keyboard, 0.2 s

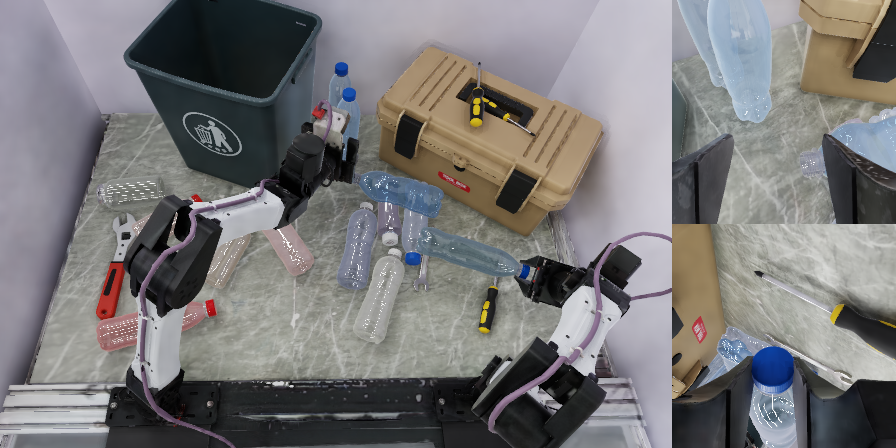R 404 851 410, 2 81 58, -29 56 -77, 29. L 33 794 665, 44 23 87, 90 -7 -44, 68. Camera 957, 2 85 52, 100 -3 0

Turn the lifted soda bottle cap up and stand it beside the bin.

R> a23 r15 s1 i2 q7 x29 L> d6 r8 s24 k6 e3 l3
